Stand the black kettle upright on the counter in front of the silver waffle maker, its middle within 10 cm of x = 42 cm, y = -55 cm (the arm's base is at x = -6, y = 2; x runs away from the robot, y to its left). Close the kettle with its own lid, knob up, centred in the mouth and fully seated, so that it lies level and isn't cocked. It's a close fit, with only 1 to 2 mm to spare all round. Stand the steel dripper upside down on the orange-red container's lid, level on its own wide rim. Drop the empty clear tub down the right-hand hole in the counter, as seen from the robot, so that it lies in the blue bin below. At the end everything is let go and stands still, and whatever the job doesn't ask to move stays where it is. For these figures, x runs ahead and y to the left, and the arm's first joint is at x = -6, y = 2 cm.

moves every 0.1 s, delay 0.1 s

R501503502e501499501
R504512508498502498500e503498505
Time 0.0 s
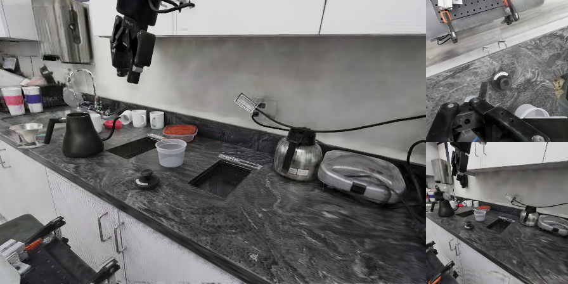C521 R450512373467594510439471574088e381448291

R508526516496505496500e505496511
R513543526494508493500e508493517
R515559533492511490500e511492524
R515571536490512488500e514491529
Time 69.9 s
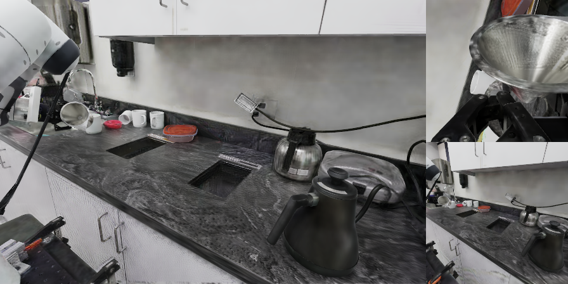C521 R361566484580526554501589455044e392488390

R545478510525503511490
R545479511525503511490
R545480511525502511490
R531482507519500507490
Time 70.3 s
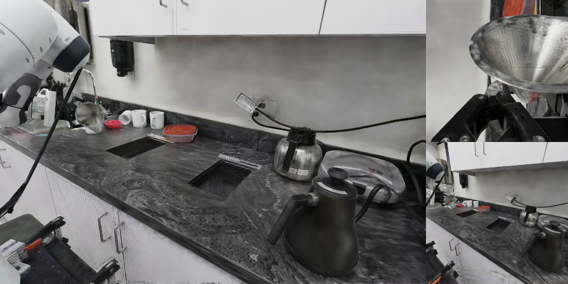C521 R375563487582523552487597479044e399487389

R530482507519500507490
R531482507520500508490
R523483505516499506490
R529483507517499506490
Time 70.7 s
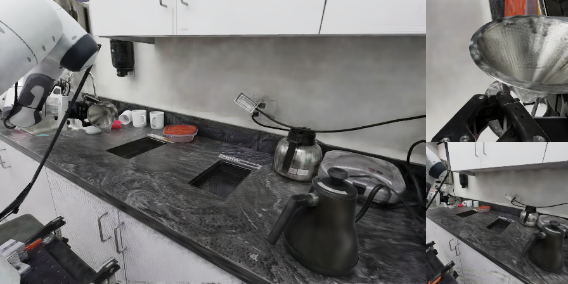C521 R386561490583520551477597498044e405486388

R534483508519500507490
R526484506516499505490
R531484508517499506490
R534484509520499506490
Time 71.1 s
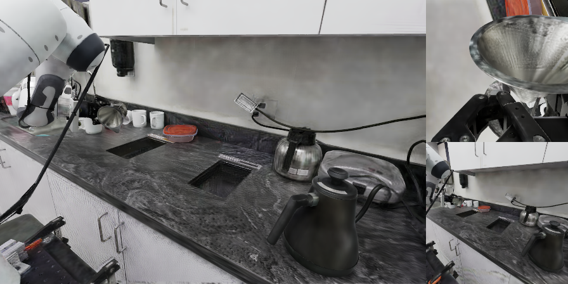C521 R395560493585519550470594515044e409486387

R527485507516498505490
R531486508517499505490
R535486508519499506490
R527487507517499504490
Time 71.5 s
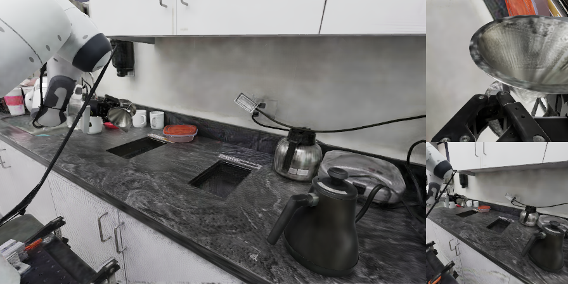C521 R405558496586516549465588532044e414486385

R532488509518499505490
R535489510519500506490
R528491509516499504490
R532491511517499505490
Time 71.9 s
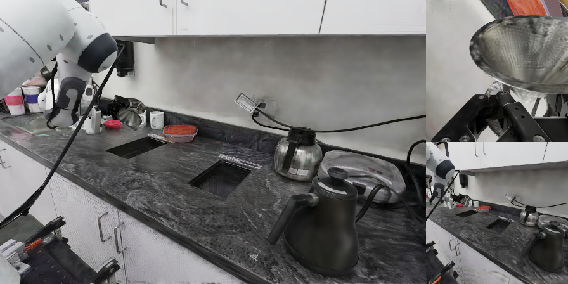C521 R416556498587513548461578548044e419486384

R535492513519500506490
R529492512516499505490
R533494514517500506490
R536494515519500507490
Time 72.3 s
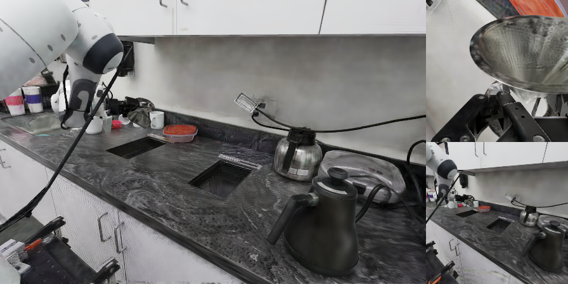C521 R426555500587511548458566562044e423486383

R530495514517500505490
R533495515518500506490
R536496516519500506490
R530496515516499505490
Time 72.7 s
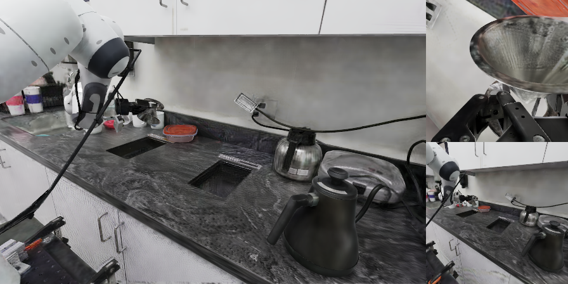C521 R436555503588508546457552574044e427488382

R535496515517500505490
R538496516519500506490
R532495514517499505490
R534496515517499505490
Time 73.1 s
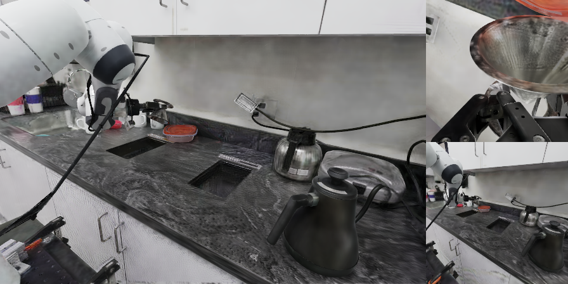C521 R447554506589506545456535583044e431492381

R533496515517499505490
R531496515517500505490
R522496512512499503490
R518497510510499502490
